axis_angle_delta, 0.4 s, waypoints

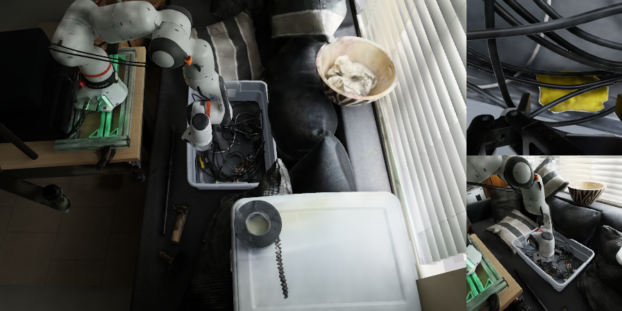R 364 -182 -291, -4 1 -100, 24 -97 -2, 86. Camera 472 -891 1128, 2 45 -89, 100 -6 -1

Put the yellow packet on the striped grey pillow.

position: -0.2 -0.3 -1.9; rotation: -0.88 0.38 0.28 0.5; gripper: 8.7
